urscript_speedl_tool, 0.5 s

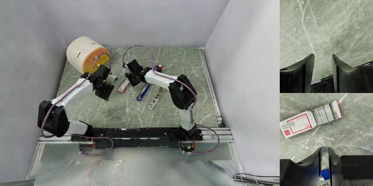R -45 871 532, -41 81 41, 74 3 67, 12. L -211 836 401, 13 97 21, 87 -1 -49, 30. Camera 936, 1 89 46, 100 -1 0

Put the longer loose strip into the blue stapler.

speedl(in_tool([-0.033, -0.005, -0.063, -0.37, -0.06, 0.56]), a=5) # right
rq_move(227) # right
speedl(in_tool([0.000, 0.000, 0.000, 0.00, 0.00, 0.00]), a=5) # left
rq_move(166) # left
